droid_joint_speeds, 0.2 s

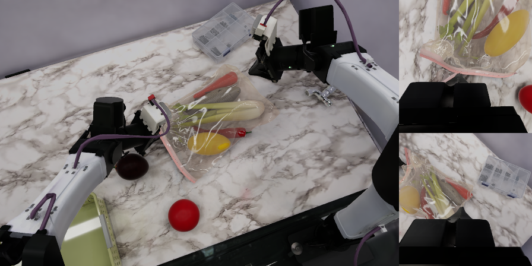R joints -8 106 79 -23 -42 -39, 465 -271 137, 56 60 -57, 73 -68 0, 0. L joints -25 118 77 -12 33 34, 406 36 44, 23 -70 -68, -95 -32 1, 0. Camera 143 -10 743, 31 -10 -95, -33 -94 -1

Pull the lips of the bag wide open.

[0.00, 0.01, 0.02, -0.03, 0.00, 0.00, 1.00, 0.08, -0.02, -0.58, 1.28, 0.39, -0.40, 1.00]
